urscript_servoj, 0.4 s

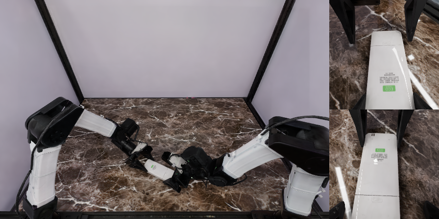R joints 68 105 38 27 0 -2, 184 -19 23, 33 69 -65, 91 -42 1, 94. L joints -34 119 63 -23 55 77, 224 78 20, -38 -75 -54, -89 45 1, 54. Camera -173 2 678, 76 1 -65, 0 -100 0
servoj([1.1874, 1.8367, 0.6578, 0.4716, -0.0025, -0.0325]) # right
rq_move(2) # right
servoj([-0.6004, 2.0848, 1.0954, -0.3929, 0.9669, 1.3437]) # left
rq_move(109) # left

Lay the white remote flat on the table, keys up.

servoj([1.1707, 1.3834, 0.4391, 0.3882, 0.1228, -0.4960]) # right
rq_move(1) # right
servoj([-0.6239, 1.8564, 0.9917, -0.2497, 0.8498, 0.7850]) # left
rq_move(142) # left
